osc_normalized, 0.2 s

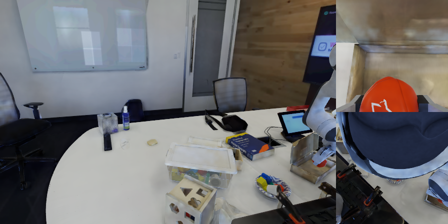R 425 -403 94, 24 6 -97, 28 -96 1, 48. Camera -147 603 660, 89 -28 -35, -29 -96 2

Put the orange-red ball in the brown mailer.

[-0.001, 0.000, 0.003, 0.000, 0.000, 0.000, -0.13]
